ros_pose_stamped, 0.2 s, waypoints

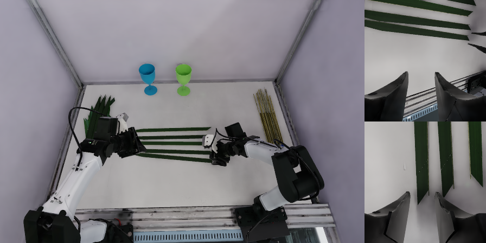R 261 -168 36, 20 65 -74, 96 -27 2, 35. L 279 147 180, 43 -48 -76, -8 -86 50, 36. Camera -132 26 985, 54 -7 -84, -14 -99 -1
right_pose: {position: {x: 0.2611, y: -0.1684, z: 0.0356}, orientation: {x: -0.738, y: -0.568, z: -0.296, w: 0.211}}
right_gripper: {position: 0.0349}
left_pose: {position: {x: 0.2790, y: 0.1467, z: 0.1800}, orientation: {x: 0.939, y: 0.021, z: 0.223, w: 0.260}}
left_gripper: {position: 0.0356}

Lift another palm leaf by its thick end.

right_pose: {position: {x: 0.2660, y: -0.1545, z: 0.0359}, orientation: {x: -0.727, y: -0.576, z: -0.303, w: 0.218}}
right_gripper: {position: 0.0356}
left_pose: {position: {x: 0.2731, y: 0.1407, z: 0.1778}, orientation: {x: 0.936, y: 0.034, z: 0.230, w: 0.263}}
